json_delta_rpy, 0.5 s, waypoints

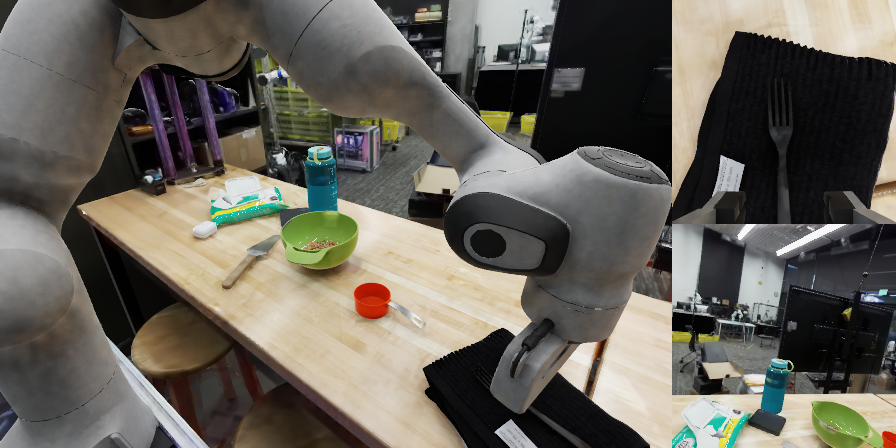R 356 -484 104, 5 3 -100, 97 -26 4, 43. Camera -32 -474 488, 70 55 -46, 60 -80 -4

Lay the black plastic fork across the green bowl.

{"arm": {"position": {"x": 1.0, "y": -13.6, "z": -6.4}, "rotation": {"roll": -1.6, "pitch": 2.8, "yaw": 2.5}}}
